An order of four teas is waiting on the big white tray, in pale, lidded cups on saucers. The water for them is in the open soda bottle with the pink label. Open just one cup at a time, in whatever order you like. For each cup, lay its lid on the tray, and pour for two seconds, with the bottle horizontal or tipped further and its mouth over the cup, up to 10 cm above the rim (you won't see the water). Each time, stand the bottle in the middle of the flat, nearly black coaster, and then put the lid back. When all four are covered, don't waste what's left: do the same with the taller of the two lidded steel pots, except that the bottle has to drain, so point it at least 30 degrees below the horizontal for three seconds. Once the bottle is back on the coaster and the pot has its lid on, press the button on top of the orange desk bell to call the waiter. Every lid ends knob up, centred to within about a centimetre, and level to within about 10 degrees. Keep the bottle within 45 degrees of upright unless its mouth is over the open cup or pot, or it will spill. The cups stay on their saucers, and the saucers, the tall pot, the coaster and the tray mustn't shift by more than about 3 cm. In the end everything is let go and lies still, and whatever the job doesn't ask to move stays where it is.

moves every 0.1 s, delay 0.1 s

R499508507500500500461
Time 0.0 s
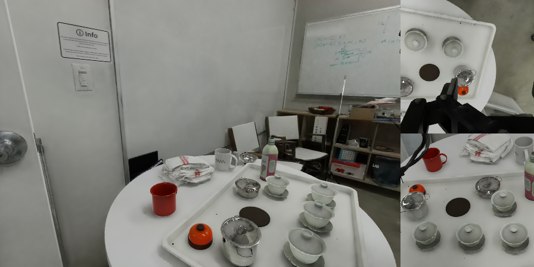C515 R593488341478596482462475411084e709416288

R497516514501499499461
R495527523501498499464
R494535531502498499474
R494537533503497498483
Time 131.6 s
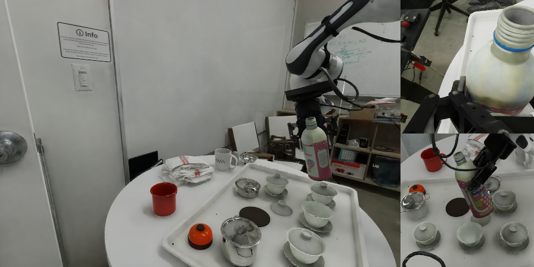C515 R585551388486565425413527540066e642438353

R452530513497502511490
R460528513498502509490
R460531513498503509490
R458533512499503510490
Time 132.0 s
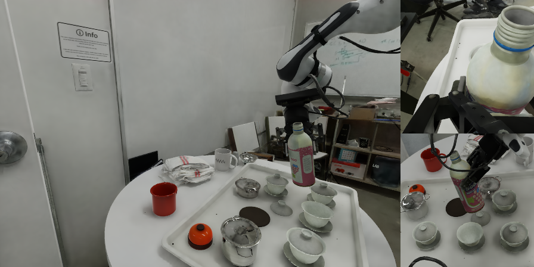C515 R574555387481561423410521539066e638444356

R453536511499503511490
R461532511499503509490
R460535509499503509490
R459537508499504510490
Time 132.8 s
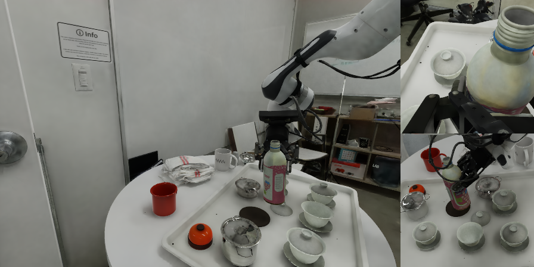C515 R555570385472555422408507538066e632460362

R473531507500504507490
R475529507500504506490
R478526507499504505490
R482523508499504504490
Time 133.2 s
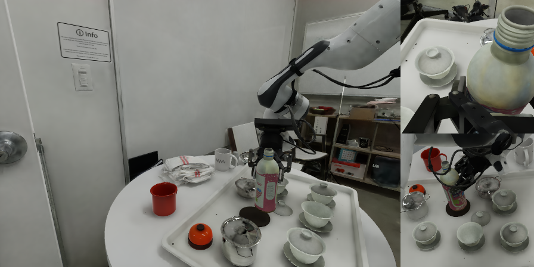C515 R550575384469554421408503538066e631465363

R484521509500504503490
R486520509500504503490
R487520508500504503490
R488521507500504503490
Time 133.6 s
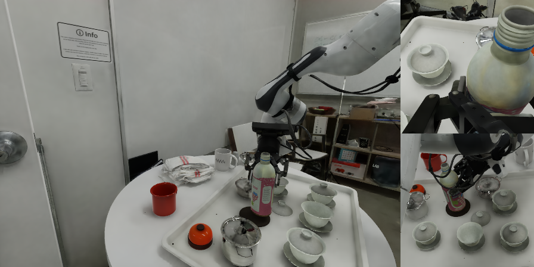C515 R548578384468553421407501538066e630468364

R488522507500504502490
R489520507500504502490
R490517508500504502490
R490514508500504502490
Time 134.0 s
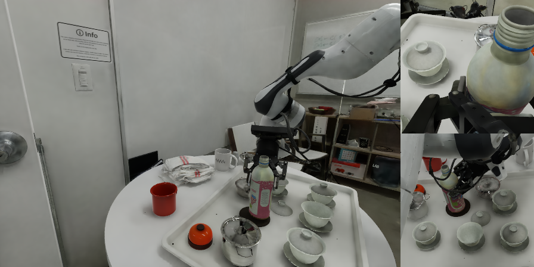C515 R547581384468553421407500538066e629471364

R491513508500504502490
R491512508500504501490
R492512507500504501490
R494511506500503501490
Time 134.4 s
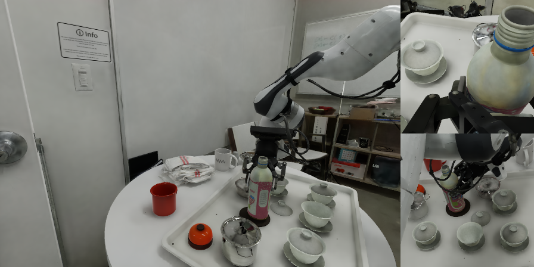C515 R546581384467553422408500539066e629472364

R496509504
R498505503
R499501502
hold
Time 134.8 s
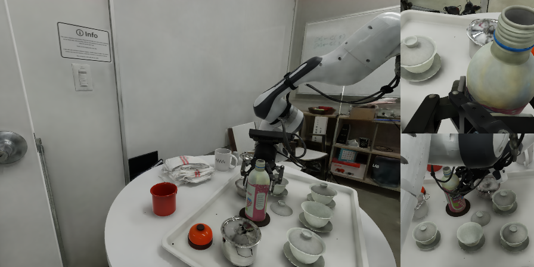C515 R545584386464552422409499541066e629475365

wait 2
R502500499
R502500498
R502500498
R502500498
R502500498
R501500498
R501500498500500499518
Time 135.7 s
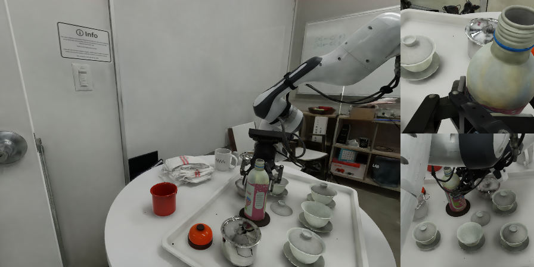C515 R544584386464552422409499541066e629475365

R501501498500500499518
R501501498500500499518
R501500498500500500512
R506494508
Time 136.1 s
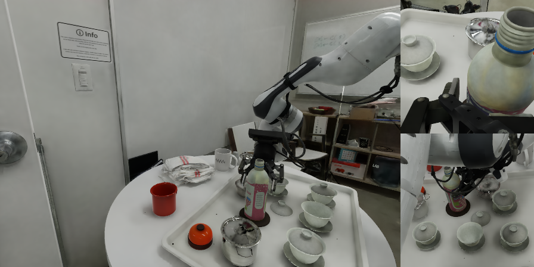C515 R544584386465552422409499541083e629475365

R510488517
R516483527501500499500
R520478533502498500500
R522482530506496499500
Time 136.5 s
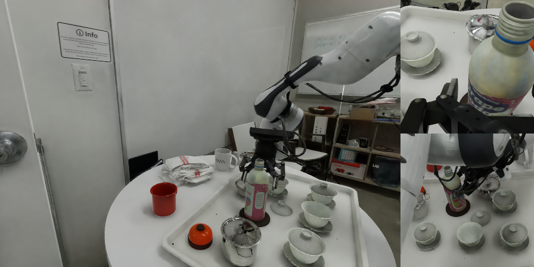C515 R547582391464554424409498542084e629474365

R523490523510494498500
R524500515515491497500
R524507508519488496500
R525513504523487495500
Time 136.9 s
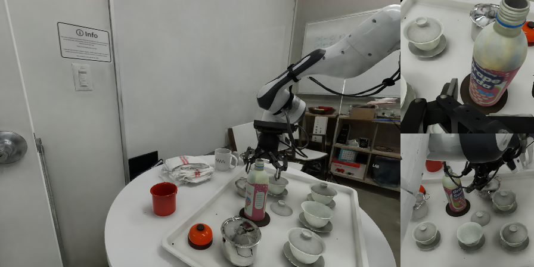C515 R552581398468561428407496538084e630471365

R526515502525486494500
R528513500526486494461
R530512500526486494461
R531510499526486494464
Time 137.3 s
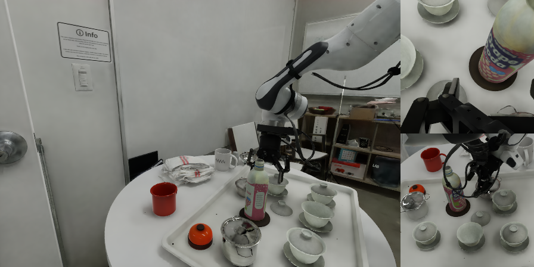C515 R557587401479578442404493525076e627464360

R531510498526486495474
R530510496526486495483
R529510494526486495493
R527511491525486494500
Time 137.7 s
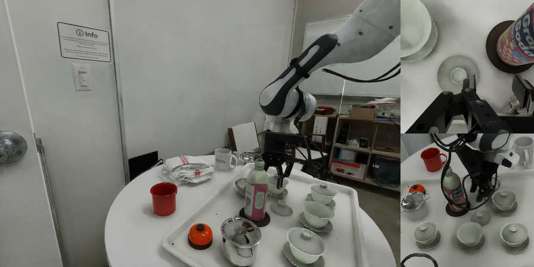C515 R563591403488592463401493512045e624455351

R525511489525486494500
R519506490518488496500
R516506490515489496500
R514505493512491497500
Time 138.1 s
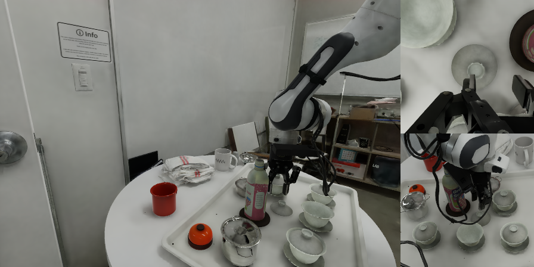C515 R568596401496599484400496501045e620450343

R512505496512491497500
R509504496509493498500
R507504495507494498500
R505504495505494499500
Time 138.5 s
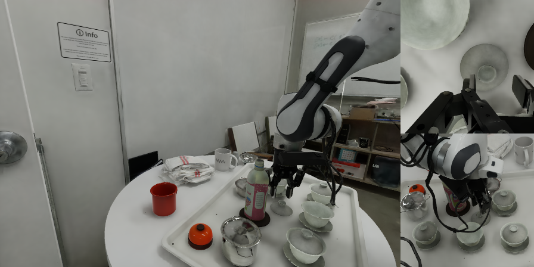C515 R571599400499600495400499495045e618449339

R504505496505495499500
R503506497505495499500
R502505497504495499500
R501504498503495499500
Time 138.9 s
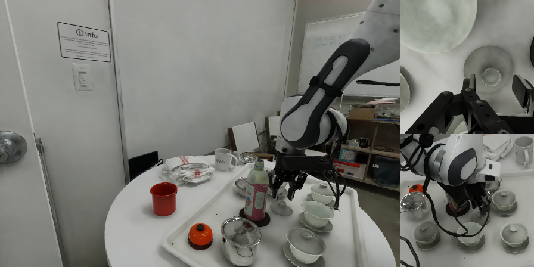C515 R572600399499600498400499494045e618449338

R500503498502496499500
R500502499501496499500
R499502500501496499500
R499502500501496499500
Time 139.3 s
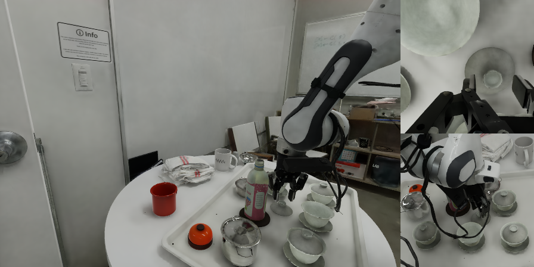C515 R573600399500600500400500492045e617449337

R499502499
R499502499
R499502499
R499502499
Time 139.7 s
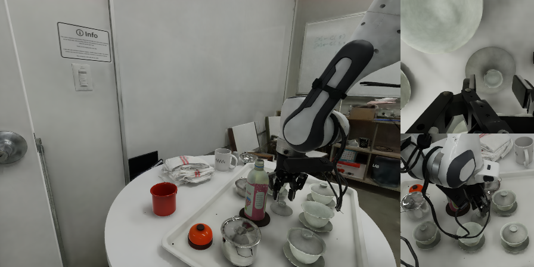C515 R573600399501600500401501490045e617449337

R499502499
R499502499
R499501500
hold
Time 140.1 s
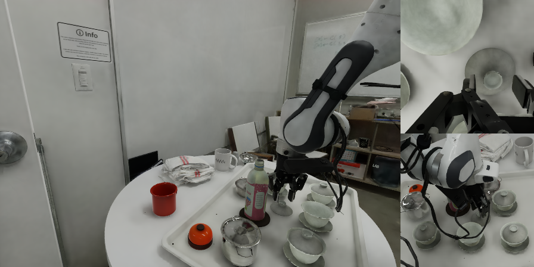C515 R572601399501600501401501489045e617449337

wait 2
R499503502
R499507503
R499509503
R498511503
R497509503
R496506503
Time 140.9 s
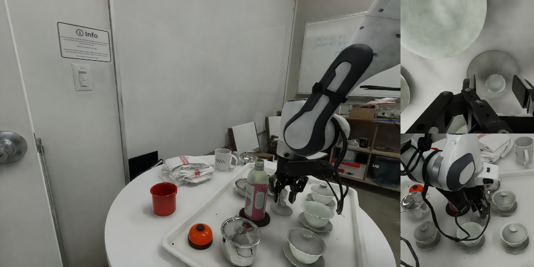C515 R573603398501600501401501489045e617450337

R495503504
R495501504
R495501504
R496501504
